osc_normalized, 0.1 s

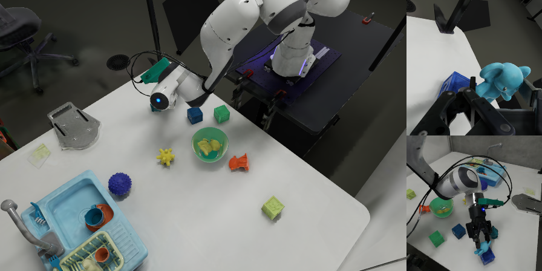R 382 -330 130, -69 -54 -47, -71 42 56, 63. Camera 948 384 989, -40 -39 -83, -70 71 0

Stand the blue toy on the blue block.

[-0.002, -0.004, -0.018, -0.050, 0.052, 0.016, 0.47]
